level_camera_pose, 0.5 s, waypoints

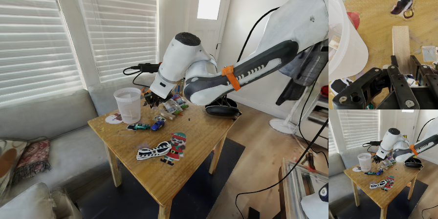R -47 312 548, -33 85 42, 88 12 45, 24. Camera 376, 0 52 85, 100 -1 0
R488578387467585542588512545024

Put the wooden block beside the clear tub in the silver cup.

R502561403465589530591540487000
